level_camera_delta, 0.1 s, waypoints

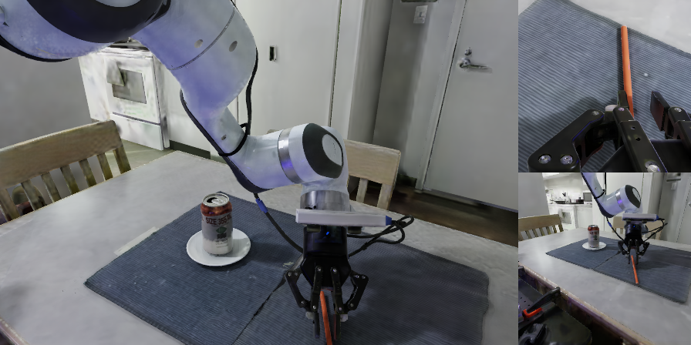R 106 456 385, -5 66 -75, -100 -1 6, 24. Camera 487, 0 43 90, 100 0 0

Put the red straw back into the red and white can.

R504514502503498499501
